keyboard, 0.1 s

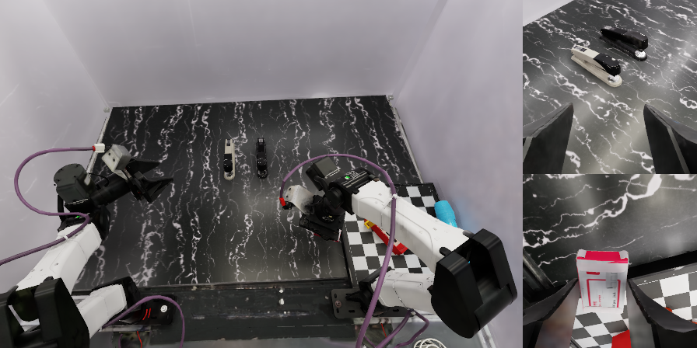R 156 748 309, -22 97 7, 32 0 95, 40. L -275 630 425, 73 8 67, 68 -2 -73, 64. Camera 835, -2 84 55, 100 2 0

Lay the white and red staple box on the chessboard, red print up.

R> d11 r4 s4 e2 x6
